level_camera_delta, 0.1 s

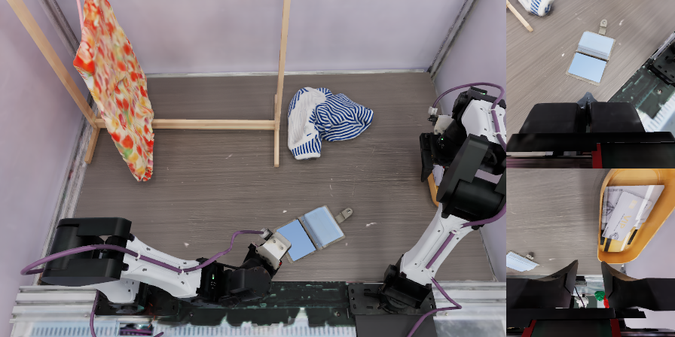R 451 874 468, -3 100 1, 100 3 -8, 50. L 29 902 261, 61 48 63, 72 0 -70, 0. Camera 960, -2 87 50, 100 3 0

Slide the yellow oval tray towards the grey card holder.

R559509527506494497501 L500500500500500500500
